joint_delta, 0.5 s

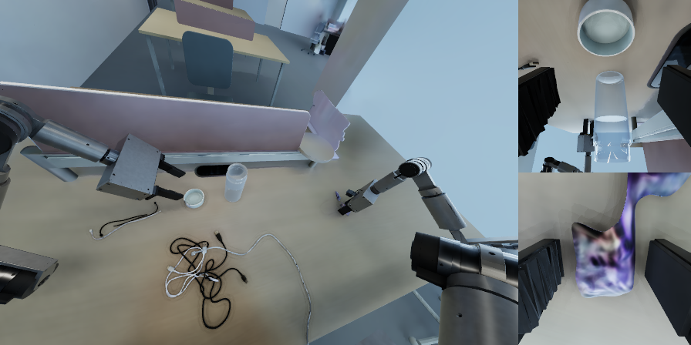R joints 87 -35 -27 -106 69 107 -14, 495 -609 12, -1 0 -100, 41 -91 0, 59. L joints -5 77 -70 -94 -58 103 -155, 646 78 117, -3 -64 -77, 100 -5 1, 72. Base. Head -20 54. Camera 368 -13 547, 54 -33 -78, -26 -94 23

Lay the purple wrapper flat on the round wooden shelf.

R500500500500498500500482 L497511487499509513499500 B500500500 E500500
